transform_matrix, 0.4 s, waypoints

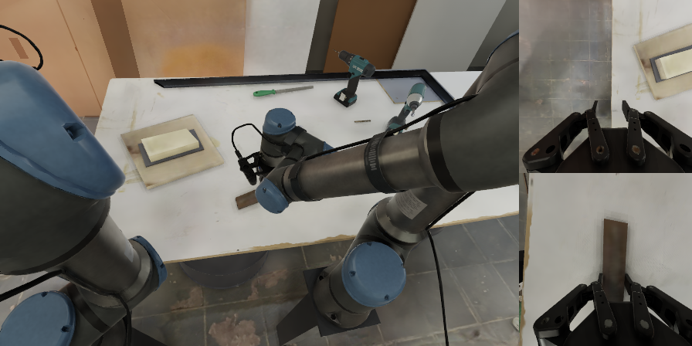R 348 -171 16, 0 0 -100, 96 29 0, 45. L 449 433 206, 17 0 -99, 0 -100 0, 50. Camera -116 7 748, 58 -18 -79, -18 -98 9
right matrix: -0.289 0.957 0.001 0.348 0.957 0.289 -0.002 -0.171 -0.003 0.001 -1.000 0.016; gripper: 0.045
left matrix: 0.985 0.000 0.170 0.449 0.000 -1.000 -0.001 0.433 0.170 0.001 -0.985 0.206; gripper: 0.050

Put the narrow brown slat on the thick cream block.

right matrix: -0.291 0.957 0.001 0.349 0.957 0.291 -0.002 -0.169 -0.003 0.001 -1.000 0.027; gripper: 0.005
left matrix: 0.986 0.000 0.168 0.449 0.001 -1.000 -0.001 0.433 0.168 0.002 -0.986 0.206
